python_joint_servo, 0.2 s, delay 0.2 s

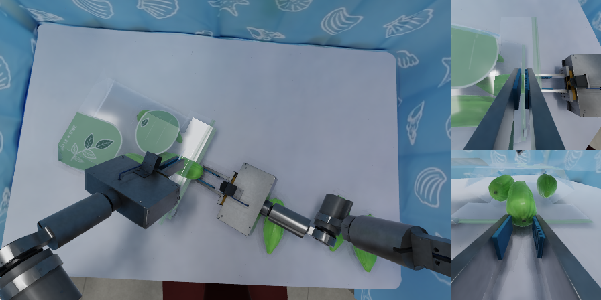R joints -26 97 102 60 -56 -56 -6, 409 40 26, 47 81 -36, 87 -50 1, 27. L joints -109 -87 137 -115 -18 86 -33, 439 98 103, 37 -51 -78, -47 -83 32, 5. Camera 402 12 637, 12 -4 -99, -5 -100 4
right.servo_j([-0.461, 1.698, 1.784, 1.055, -0.984, -0.971, -0.113])
right.gripper.move(0.027)
left.servo_j([-1.910, -1.527, 2.397, -2.011, -0.307, 1.507, -0.568])
left.gripper.move(0.005)

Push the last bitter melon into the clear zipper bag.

right.servo_j([-0.499, 1.736, 1.797, 0.940, -1.002, -0.926, -0.058])
right.gripper.move(0.026)
left.gripper.move(0.000)
